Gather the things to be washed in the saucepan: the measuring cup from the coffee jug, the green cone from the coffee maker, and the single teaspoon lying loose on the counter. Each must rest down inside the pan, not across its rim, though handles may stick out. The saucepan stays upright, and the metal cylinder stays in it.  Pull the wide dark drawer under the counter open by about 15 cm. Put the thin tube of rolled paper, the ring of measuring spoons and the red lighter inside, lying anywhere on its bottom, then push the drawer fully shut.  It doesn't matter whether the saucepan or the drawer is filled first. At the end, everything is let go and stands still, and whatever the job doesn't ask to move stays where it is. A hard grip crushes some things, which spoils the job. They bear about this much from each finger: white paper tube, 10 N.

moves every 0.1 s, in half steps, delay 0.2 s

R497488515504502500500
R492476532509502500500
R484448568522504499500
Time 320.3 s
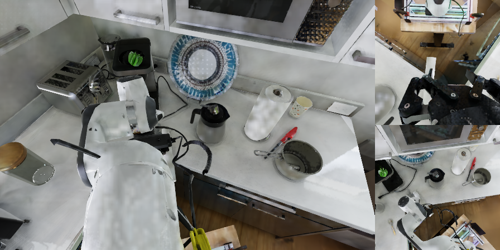C554 R464663324505595470403498476088e492568233

R478424598532508501500
R472402624540510499500
R471390639545512498500
R471384648546512498500
R469384653546514498500
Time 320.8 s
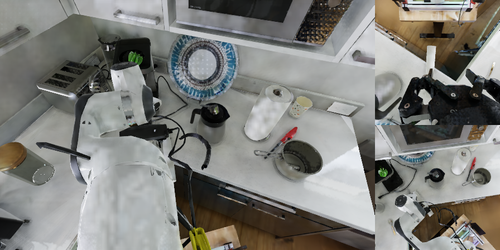C554 R461653336503599484402499479088e492568233

R470386658547514499500
R469388660546514500500
R469390660546514500500
R467388661544514501500
R467386661545514503500
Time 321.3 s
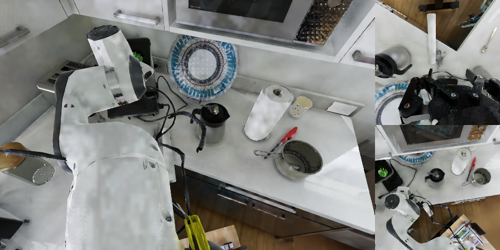C554 R456634359501599512401503485088e491568236

R465384662546512505500
R465384662546512505500
R467382661547512506500
R467388657544512506500
R467392650542512507500
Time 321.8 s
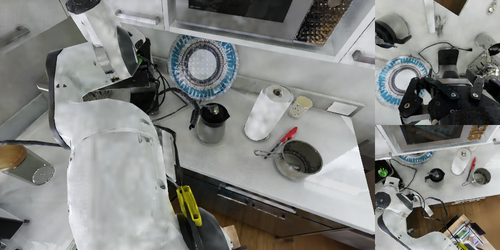C554 R450613385500592540400503493088e488570246

R472412624535510506500
R476428602530508504500
R483452569519506501500
R488468545512504501500
R493476529507504501500
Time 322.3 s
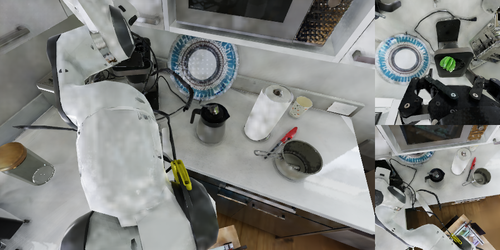C554 R445596407499580560400500499088e485574258

R495480521506504499500
R497484515506502499500
R498486513
R499490512
R500494509
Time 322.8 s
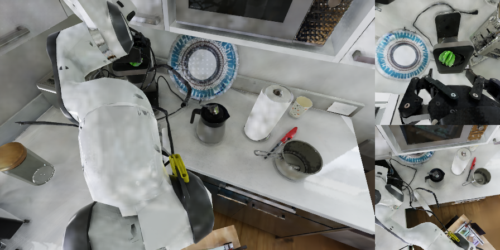C554 R444593412499578563400499500088e484576262

R499496507
R500500504
hold
hold
hold
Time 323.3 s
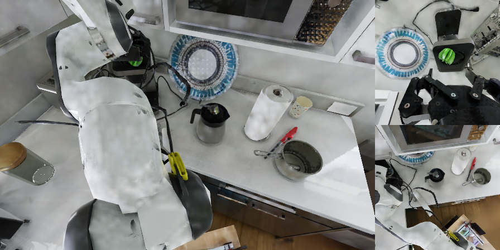C554 R444592413500577564400499500088e483577263

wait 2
R497520504
R492540511
R492566523
R491586530
R495590537
R499588537
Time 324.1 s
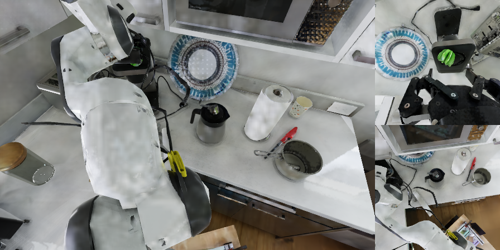C554 R443595415500576565400499500088e483577264

R502572533
R504560528
R503536514
R505518504
R505506497500502500460
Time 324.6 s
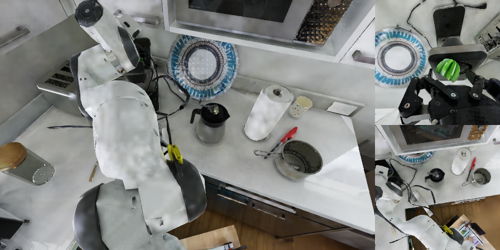C554 R442612423500576564400500500088e482581270

R506500494500502500460
R505500493498502501460
R505500493498500501460
R505500493498500501460
R505500493498500501460
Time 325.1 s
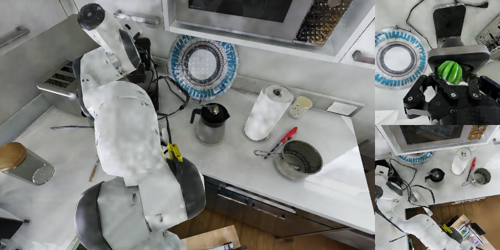C554 R442613424500576565400500500060e481582271

R503502494498500501460
R501502493498500501460
R499494485
R499484478
R497468465
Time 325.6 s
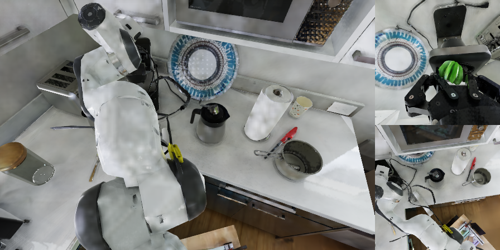C554 R442613424500576565400500501057e482581270

R498456454
R496458450
R496464450
R496482463
R495496478
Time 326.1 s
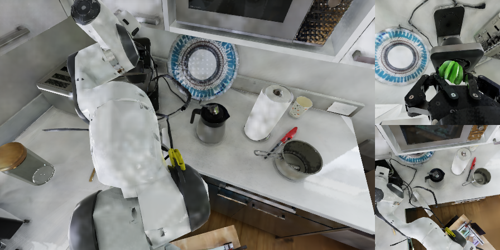C554 R443607420500575566400499501057e483579266

R493506488
R492510493
R493508495
R493506495
R493502495
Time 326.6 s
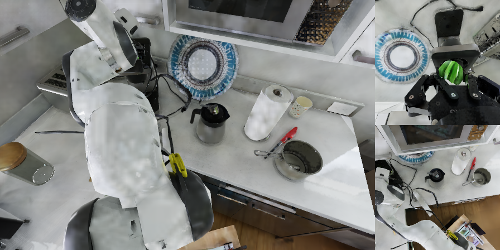C554 R443604416500576565400500501057e484577263

R492500498
R496498500
R496498502
R499496503
R500496504
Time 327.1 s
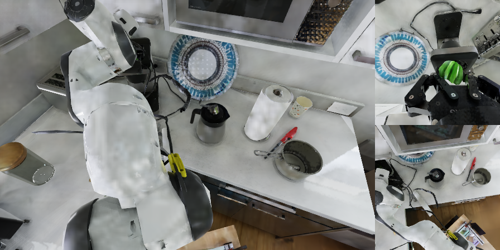C554 R442605415500577564400499501057e483577263

R500496504
R500496504
R500498504
R500500504
R500502504
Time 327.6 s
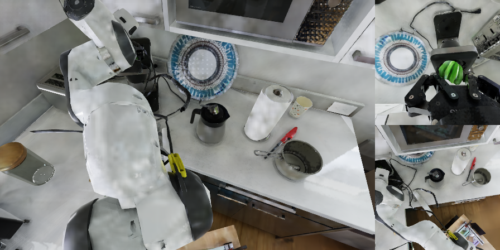C554 R442604414500577564400499501057e483577263

R500504504
R500504504
R517506498497500499490
R534510491496502497490
R575518475490504499490
R610524459486506499490
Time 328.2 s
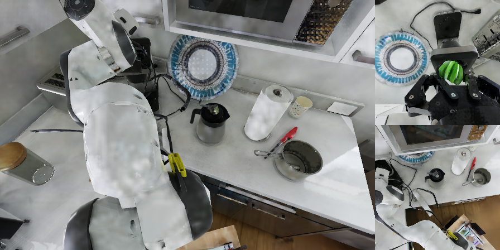C554 R443604415500577564400499501057e484577262

R645532440482508496490
R666536421479510495490
R672540411478510496490
R671544405478510498490
R669548404478510498490
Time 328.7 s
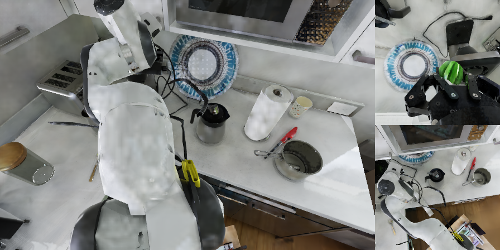C554 R464609411505583556400500508057e488575259

R667554405480510497490
R665556406483510498490
R663558409483512498490
R661560410486512499490
R659560411487512498490
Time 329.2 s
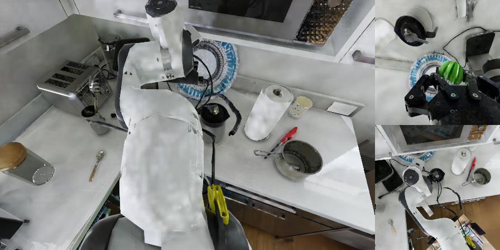C554 R497617398510589544401503517057e494571250

R658562414490512499490
R656562415491514500490
R656562418494514501490
R655562420496514500490
R653562426498514501490
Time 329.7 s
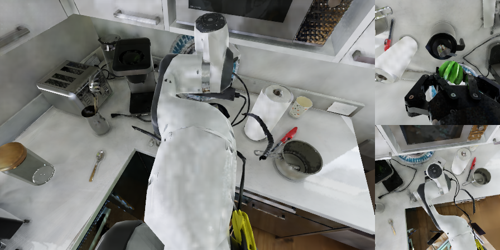C554 R530627386516593533404506527057e498570245

R651564427501514502490
R651564430503514501490
R652566431504514503490
R654568435504516503490
R655570438505516502490
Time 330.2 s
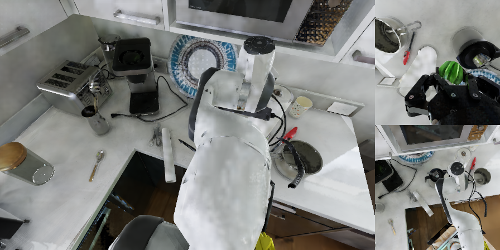C554 R561638372518594528408507538057e502570244

R657572445505516502490
R658574448504516500490
R660574452504518500490
R664574454504518500490
R669570459506518499490
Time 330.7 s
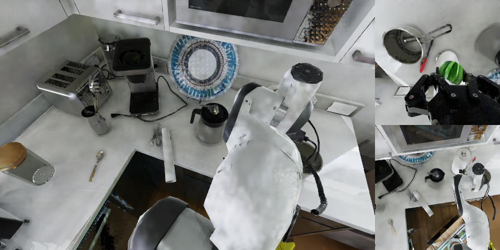C554 R590649360518595526413503549057e507571248

R675568462506518499490
R670564465506516499490
R663562469504516498490
R633550478503512496490
R608538485503510496490
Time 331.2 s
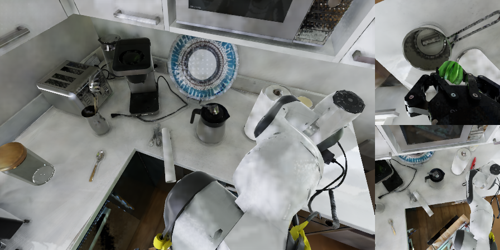C554 R619662350518595527419499559057e516577258

R570522494503506496490
R541508500
R523500501
R513498500
R511500494
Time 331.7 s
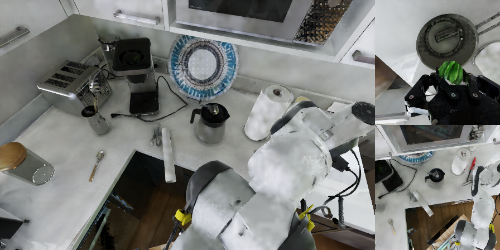C554 R633668348520594526423499563057e523583265

R510502493
R510502493
R508502493
R505502497
hold
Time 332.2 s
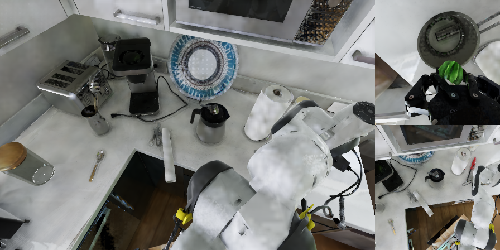C554 R635667348520594527423499564057e524583265

hold
hold
hold
hold
hold
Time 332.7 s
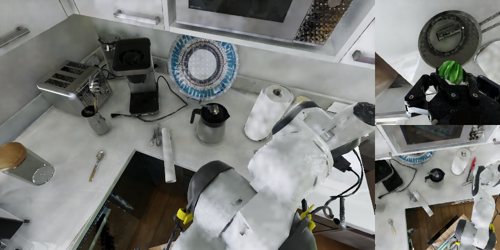C554 R635668348521594527423499563057e524583265

hold
R497522495
R494544494
R494570494
R494588494
R497598495
R498600496
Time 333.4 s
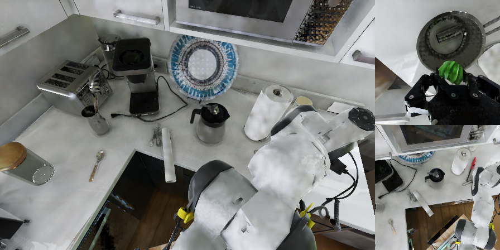C554 R635674347521594527423499564057e525584266

R499590498
R500580500
R498564501
R498550501
R498528501
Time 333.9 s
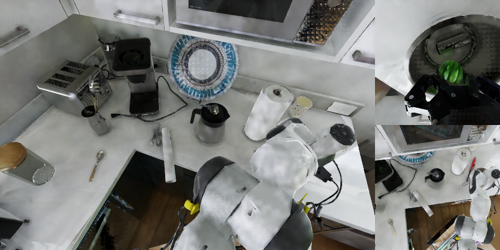C554 R635692347521594527423499564057e527588270

R498512501
R498500501500498500514
R496496502500498500511
R496496502500500500511
R496496502
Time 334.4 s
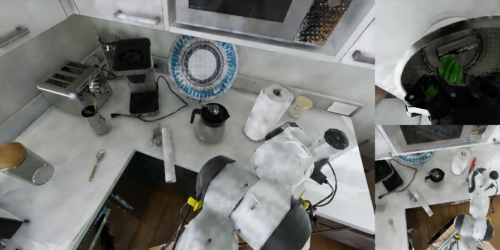C554 R635697347521594527423499564060e529591272

R498496501
R498496501
R498496501
R497496499
hold
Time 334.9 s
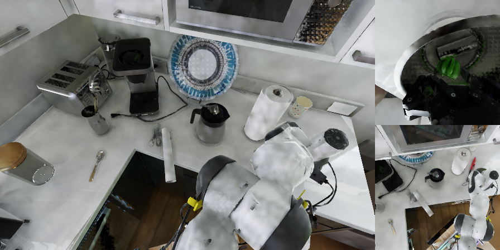C554 R635697347521594527423499564068e529591272

hold
hold
hold
R497502499
R497502499
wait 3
R494482494
R493464490
R487424484
R482392476
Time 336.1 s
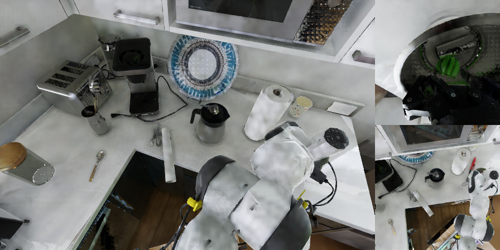C554 R635696347521594527423499564068e528590271

R472366470498498501500
R466354466496496502500
R424370486494480501500
R388392508489464501500
R354418534487450500500
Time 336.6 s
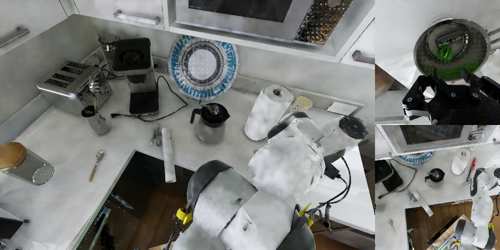C554 R632675346521594528422499562068e523583265

R339436547483440498500
R334446551485434497500
R337448548486432496500
R341446543490434494500
R345446541491434491500
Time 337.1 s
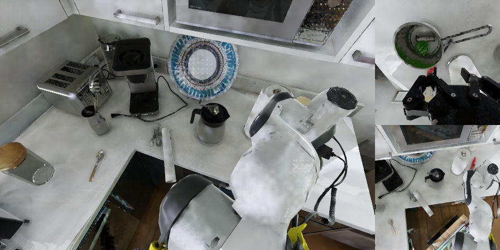C554 R605659355512595527407502536068e513575255

R346446543493436490500
R345446546493436490500
R347448549493438490500
R349450553493438490500
R354448559495440491500
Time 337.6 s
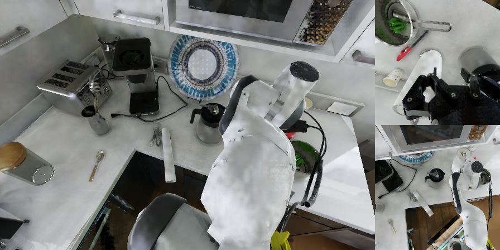C554 R576650366505596527400505501068e506571249

R360444565496440493500
R372444567496442497500
R382444568497444499500
R410454560498454501500
R433466557499464503500
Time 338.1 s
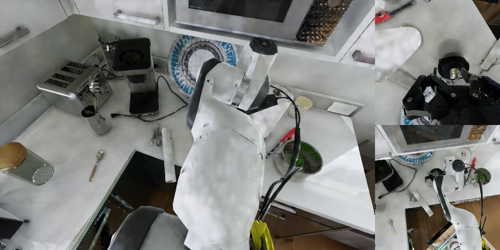C554 R542640377497597526408507461068e502570247

R468482545499476503500
R491494534498486501500
R503498526498490501500
R505498522498494501500
R506496519499494503500
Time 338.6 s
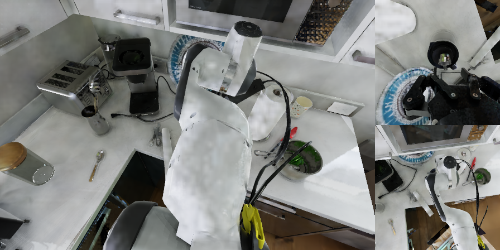C554 R530635383493597525416507447068e500571250

R505496518
R507496517
R507498512
R506500506
hold
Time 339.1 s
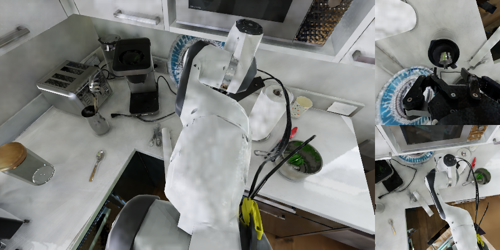C554 R530635385491597524417506445068e501572253

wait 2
R498498496
R498498496
R498498496
R498498496
R498498496
R498498496
hold
R495518498500504500500
R491536500500506500500
R488562507500508500500
R485580515501510502500
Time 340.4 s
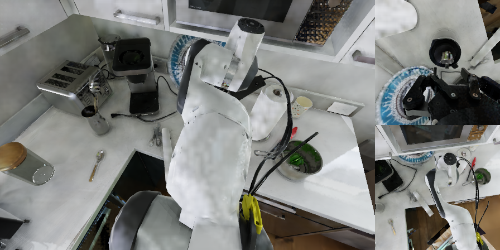C554 R531635386491597524417506444068e501573254

R486586524503508501500
R487586527504508500500
R492576527504506498500
R493566524504506498500
R493544520504506498500
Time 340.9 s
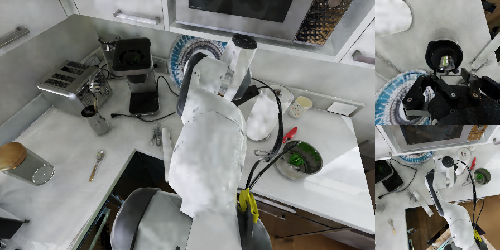C554 R529647387490597522416504446068e501573256

R494526515504506498500
R495514512504504500460
R495508512506504499460
R495508512506504499460
R496508509505504497460
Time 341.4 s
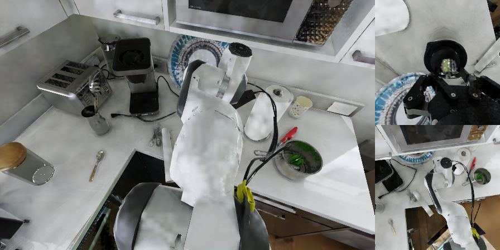C554 R529653388490597522416503446059e501574259

R496510505504504498460
R495510503502504499460
R495510498500502500460
R496510497
R498488492
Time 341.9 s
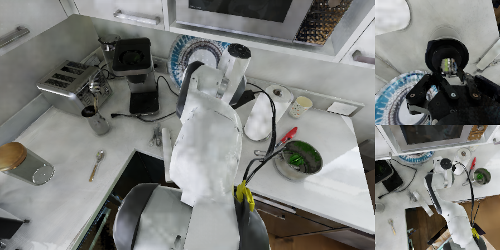C554 R529653390491596525415505448049e501574258

R500464487
R502442483
R505420477
R508426477
R511440483
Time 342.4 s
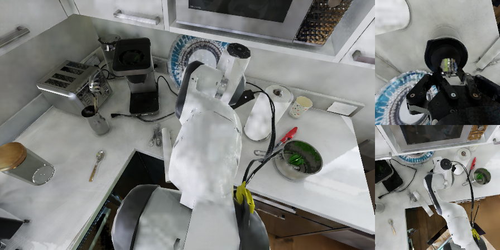C554 R528651389491596526415506448049e501574257

R514460488
R516474491
R515482494
R512488498
R507494501
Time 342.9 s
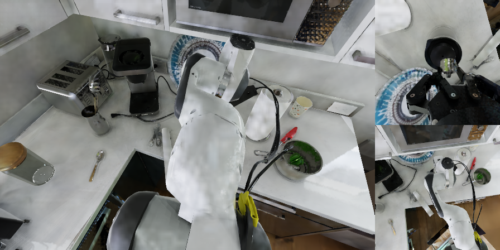C554 R527644387490596526415505448049e500573254

R504500503
R502502504
R500504504
R500504504
hold
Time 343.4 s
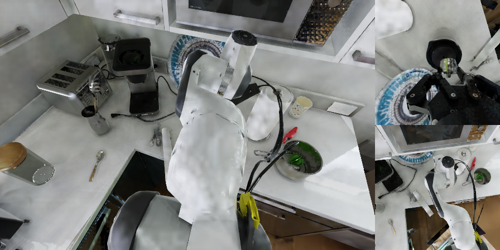C554 R529642387491597524415505448049e501573255

hold
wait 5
R517498489500502500490
R532498480500504500490
R568496458498510501490
R597494440499512503490
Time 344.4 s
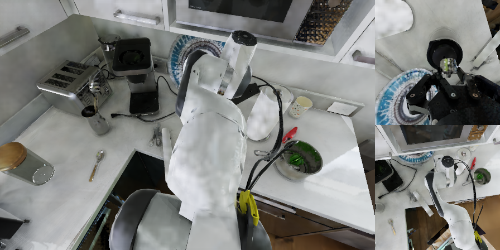C554 R530643387491597524415505448049e501573255

R624494419497514504490
R636494406497514504490
R636500399496514505490
R632508399494512506490
R628516401492510507490
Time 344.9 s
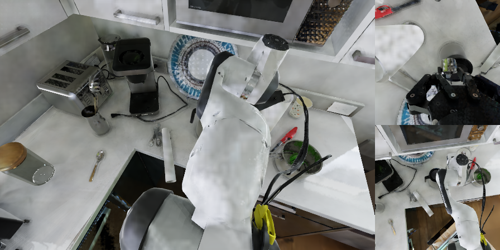C554 R553642377494597523409504458049e504572253

R627524406491510505490
R629530414490510503490
R632538421489510501490
R639542429487508500490
R644546433486508499490
